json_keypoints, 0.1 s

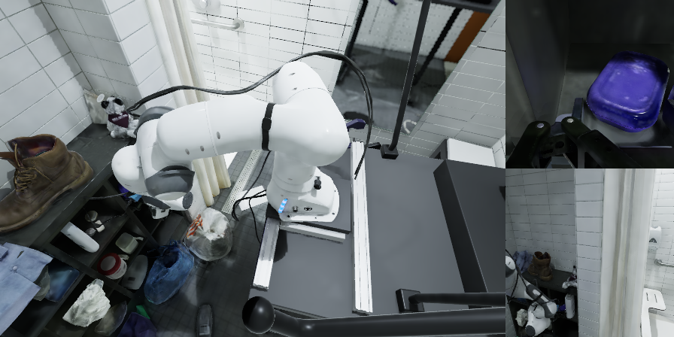R 669 -41 24, 91 -14 -39, -15 -99 -1, 78. Camera 14 428 997, 14 -59 -80, -97 -23 0
{"arm": {"points": [559.8, -24.3, 70.2, 676.6, 7.6, 24.0, 661.8, -89.1, 23.4]}}

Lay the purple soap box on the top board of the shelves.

{"arm": {"points": [563.9, -26.2, 62.0, 680.9, 6.0, 16.2, 666.4, -91.2, 16.3]}}
